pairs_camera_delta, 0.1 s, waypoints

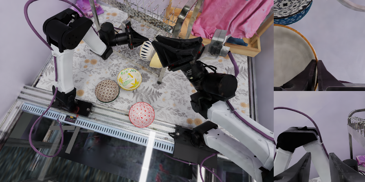R 64 -142 412, -65 -68 -33, 52 -72 47, 24. L 44 -253 715, 98 -19 6, -5 -54 -84, 3. Camera 705, 0 -41 -91

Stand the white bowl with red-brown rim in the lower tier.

R: position x=+0 y=+0 z=+0 rotation rx=+0.1 ry=+0.3 rz=+0.2 grip=-1 | L: position x=-5 y=+5 z=+0 rotation rx=-0.1 ry=+0.2 rz=+0.1 grip=-3
